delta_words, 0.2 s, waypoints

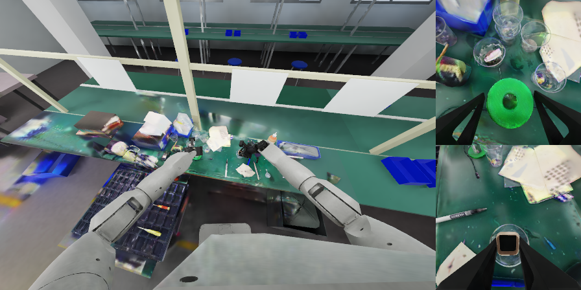R 175 835 486, -60 77 22, 36 1 93, 37. L -186 817 498, -3 82 58, 100 0 5, 89. Base. Camera 896, -1 83 56, 100 1 0

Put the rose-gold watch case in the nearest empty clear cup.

R down 2 tipaway 0 open 12 L right 1 down 1 away 2 close 26 B500500500
